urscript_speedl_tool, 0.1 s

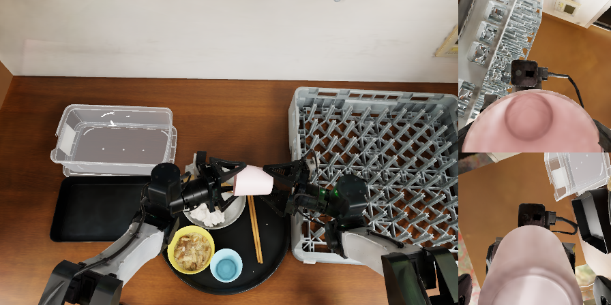R 86 719 281, -93 4 35, -8 95 -31, 85. L 27 713 287, 91 16 38, 1 -93 36, 75. Camera 913, 0 90 44, 100 0 0

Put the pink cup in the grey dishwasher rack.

speedl(in_tool([-0.001, -0.004, 0.000, 0.02, 0.02, -0.02]), a=5) # right
rq_move(28) # right
speedl(in_tool([0.000, 0.000, 0.000, 0.00, 0.00, 0.00]), a=5) # left
rq_move(79) # left
